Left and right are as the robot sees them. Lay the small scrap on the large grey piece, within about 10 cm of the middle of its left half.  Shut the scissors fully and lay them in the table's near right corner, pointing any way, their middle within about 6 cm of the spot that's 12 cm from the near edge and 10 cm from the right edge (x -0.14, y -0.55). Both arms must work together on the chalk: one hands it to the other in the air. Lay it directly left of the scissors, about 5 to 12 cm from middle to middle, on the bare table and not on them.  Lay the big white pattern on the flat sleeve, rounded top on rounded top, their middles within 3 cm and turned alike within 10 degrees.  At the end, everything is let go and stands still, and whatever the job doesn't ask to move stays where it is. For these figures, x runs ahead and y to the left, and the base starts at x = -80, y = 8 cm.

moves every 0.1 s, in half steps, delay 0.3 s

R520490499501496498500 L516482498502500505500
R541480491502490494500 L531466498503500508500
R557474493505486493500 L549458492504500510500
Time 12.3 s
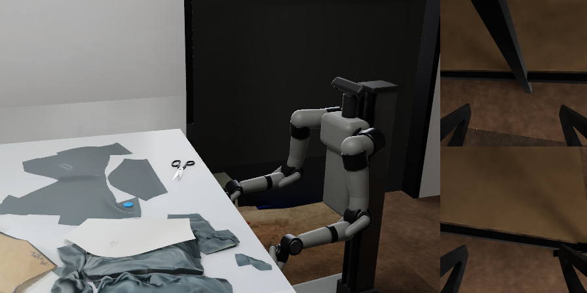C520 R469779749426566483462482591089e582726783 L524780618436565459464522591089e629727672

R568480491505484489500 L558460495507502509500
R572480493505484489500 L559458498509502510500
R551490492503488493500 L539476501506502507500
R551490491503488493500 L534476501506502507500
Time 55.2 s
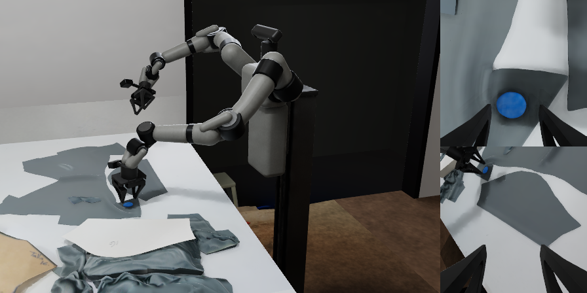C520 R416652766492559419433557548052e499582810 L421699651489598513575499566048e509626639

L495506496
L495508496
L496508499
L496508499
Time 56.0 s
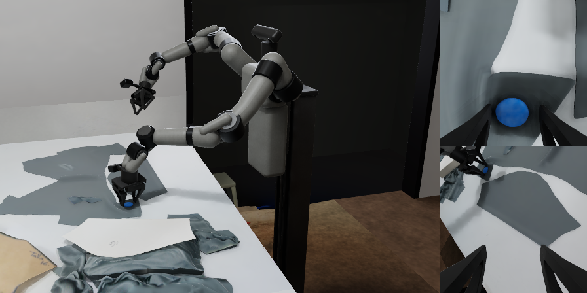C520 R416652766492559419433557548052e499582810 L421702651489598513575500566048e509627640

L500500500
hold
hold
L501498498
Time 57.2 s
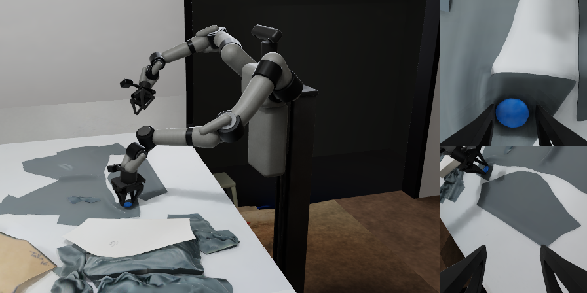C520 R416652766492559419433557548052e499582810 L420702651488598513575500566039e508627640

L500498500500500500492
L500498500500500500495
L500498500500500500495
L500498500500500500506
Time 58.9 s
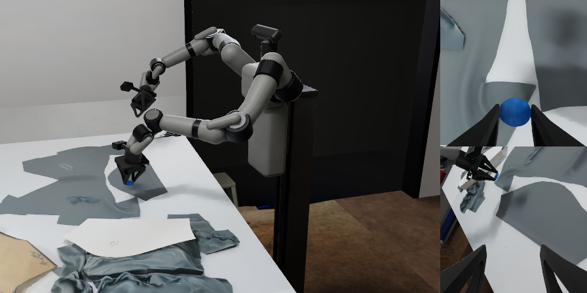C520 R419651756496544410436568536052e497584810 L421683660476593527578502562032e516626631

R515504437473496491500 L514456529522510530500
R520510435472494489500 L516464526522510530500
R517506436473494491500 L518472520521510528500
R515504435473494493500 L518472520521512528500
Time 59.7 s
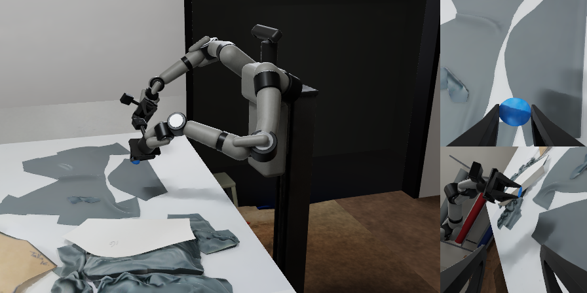C520 R424653735505513401443582508052e491594808 L426667671452567557584516553032e535639624

R507502434473492491500 L515476510520512530500
R506502431474492490500 L515476510520514530500
R506502431475490488500 L516474509520516530500
R507502429475490488500 L515478506521516528500
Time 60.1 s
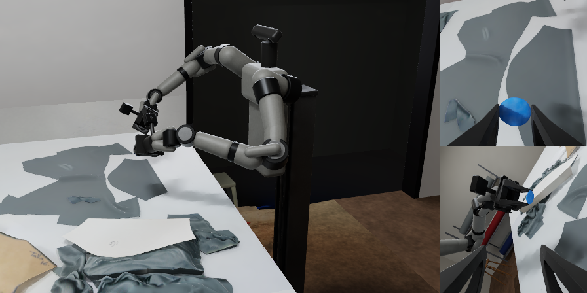C520 R428654722511494401449586489052e485604806 L429661675445545570584527547032e544646624

R506504427477490488500 L515480506521516528500
R509504424477488487500 L514478508521516528500
R506500453486492492500 L507486503513508516500
R507496455494496498500 L506488502512508513500
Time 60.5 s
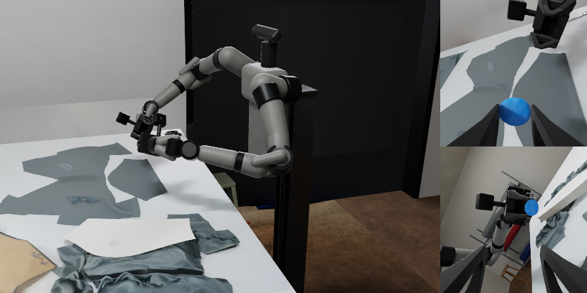C520 R428654709517477404457586472052e480615800 L432655677447523582582540542031e548652627

R508496454 L508482501514512519500
R508496447 L506484500514510519500
R505494465 L504492501509504510500
R502492473e500516494 L501494498
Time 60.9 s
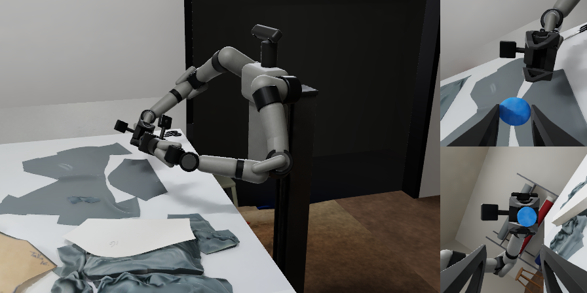C520 R430655699520468407463585463052e477623794 L434652678452507588579547539031e547656630

R502496473e500516494 L500496496
R507496471
R507502477
R506502481
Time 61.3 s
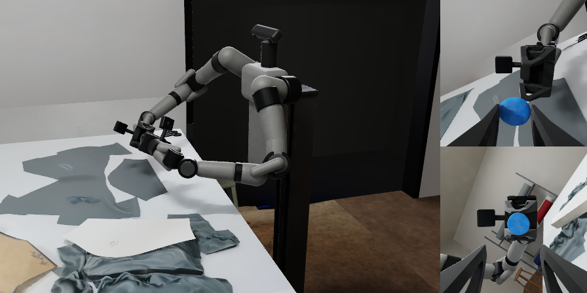C520 R430653692520468407462585463052e476626792 L435651678455500589577550539031e546658633

R504500480
R504498480
R504498480
R502500484
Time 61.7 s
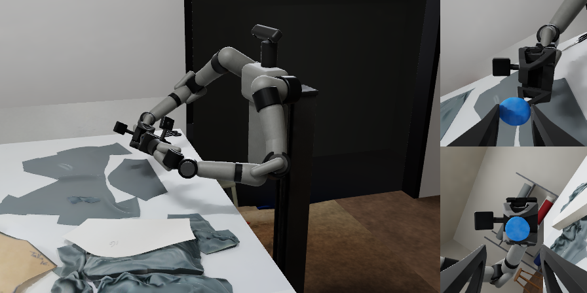C520 R431653688520468407463585463052e476627791 L435650678455500589577550539031e546658633

R502500490
R500500494
R500500496
R500500496
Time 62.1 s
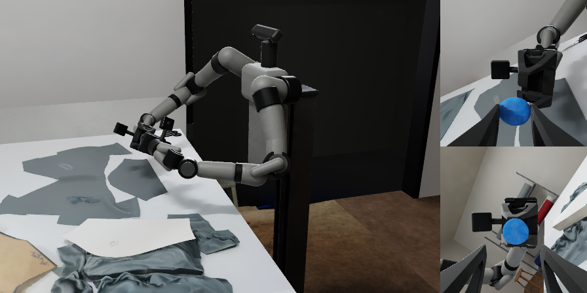C520 R432653686520468408463585462052e475628790 L435650677455500589577550539031e546658633

R500500496
R499500497
R499500497
hold
R503496482
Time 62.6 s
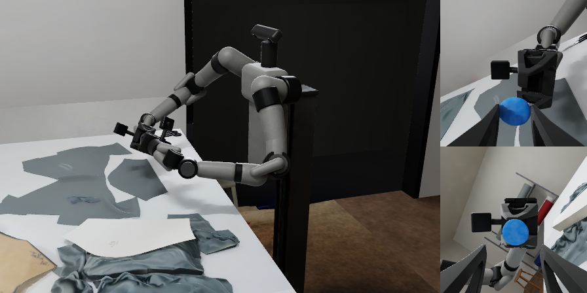C520 R432653685520468407463585463052e475628790 L435650677455500589577550539031e546658633

R506492470
R509488473
R505488478
R501492481500502500500
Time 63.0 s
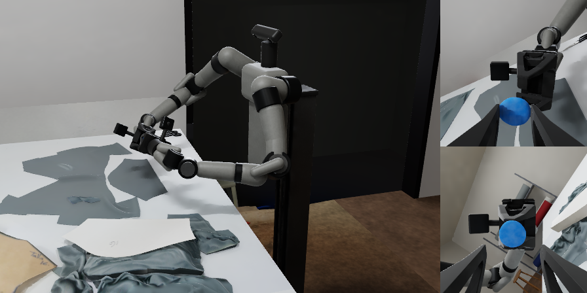C520 R432653683519469407463585463052e475629789 L435650677455500589577550539031e546658633

R503492482
R505492487
R503492486
R502492486
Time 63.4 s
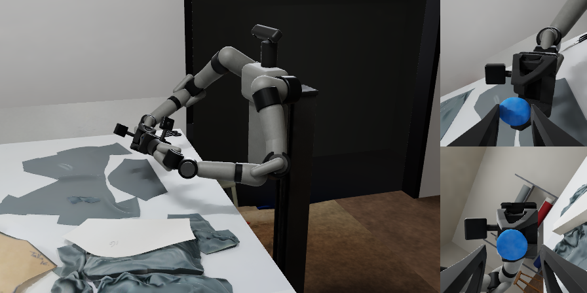C520 R433652679519468407463585463052e474630788 L435650677455500589577550539031e546658633

R502490484
R503492488
R502494494
R501496498
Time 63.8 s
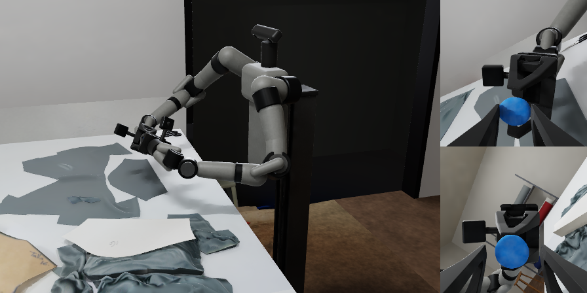C520 R434651676519468407463585463052e474630787 L435650677455500589577550539031e546658633

R498496499500500500495
R498498499500500500495
R498498499500500500492
R501498498500500500492
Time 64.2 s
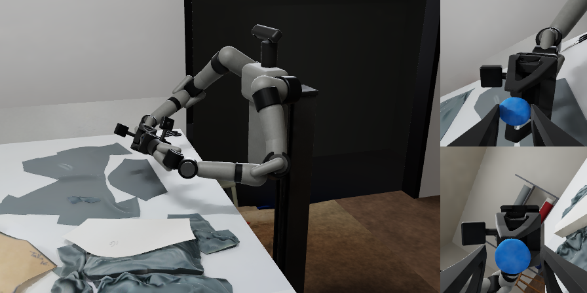C520 R434650675519468407463585463052e474631786 L435650677455500589577550539031e546658633

R500498500500500500492
R500498500500500500492
R500498500500500500492
R500498500500500500492
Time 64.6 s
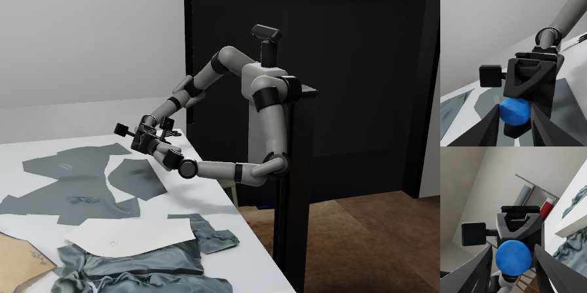C520 R434650675519468407463585463039e474631786 L435650677455500589577550539031e546658633

R500498500500500500492
R500498500500500500495
R500498500500500500495
R500498500500500500506
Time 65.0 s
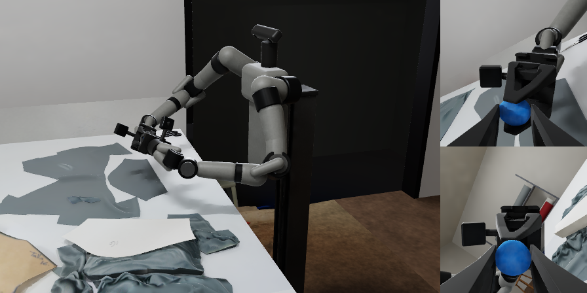C520 R434650675519468407463585463032e474631786 L435650677455500589577550539031e546658633

hold
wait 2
L500498500500500500519
L500498500500500500519
L500498500500500500512
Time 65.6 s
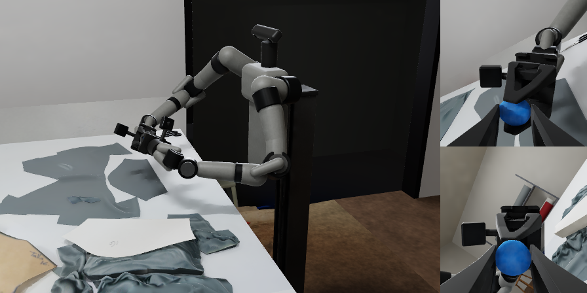C520 R434650675519468407463585463032e474631786 L435650677455500589577550539031e546658633

hold
hold
hold
hold
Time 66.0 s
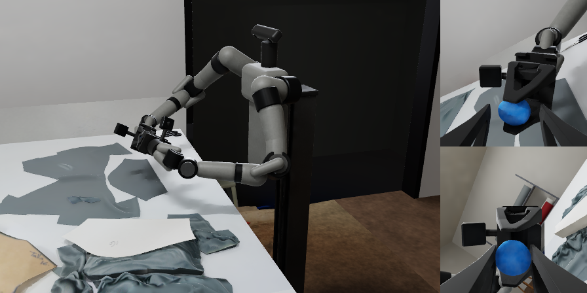C520 R434650675519468407463585463032e474630786 L435650677455500589577550539049e546658633

R495508524 L506498491
R490516546 L510498480
R479520563507498499500 L515500474
R469526572516498498500 L518502471
R463518571517498500500 L519502469
R474502543509498504500 L515502480
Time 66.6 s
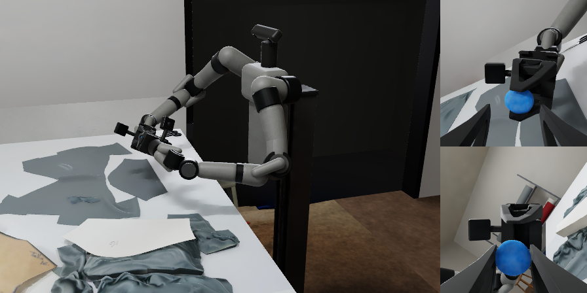C520 R434651679520468407464585463032e474629788 L436650675455499589577550540050e547658632

R473504541513498501500 L514502482496500499500
R468510552520494499500 L517502479494500500500
R455510564523496501500 L518500471493500501500
R466500547516498502500 L516496483
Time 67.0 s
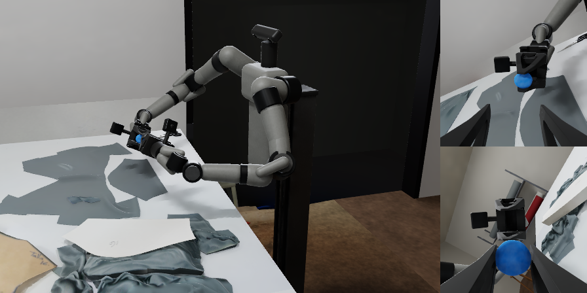C520 R428656690520477405465589471032e474625790 L438650670454499589577550540050e550657630

R476502544516498502500 L516500483494498500500
R473510556521496502500e496486500 L520500478491496501500
R461514570525498503500e494484498 L523500470488496502500
R473504545514498503500 L514498482493498501500
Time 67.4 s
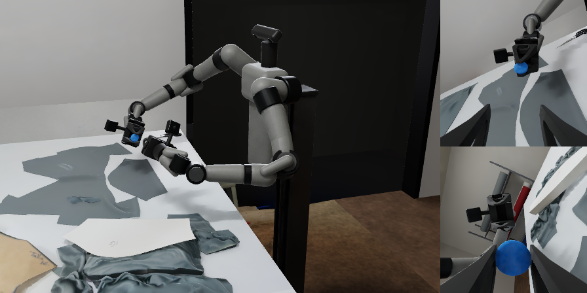C520 R421659700523491403465592483032e473620790 L441651665454502589576551539050e552656628

R483508543516498502500 L513498484493498501500
R482512555523496503500 L519498480490496503500
R471512568526498506500 L523498470488494502500
R480500539514498503500 L513500484493496501500
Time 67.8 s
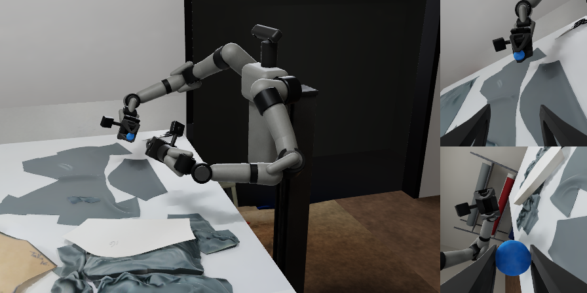C520 R416662711524506403463593497032e472617790 L444651660452507587575554537050e557653626

R486502540514498503500 L513500484495498502500
R487510553519498506500 L517498479492496503500
R483514569524498505500 L522498472490494503500
R485514574525500508500 L524498473490494503500
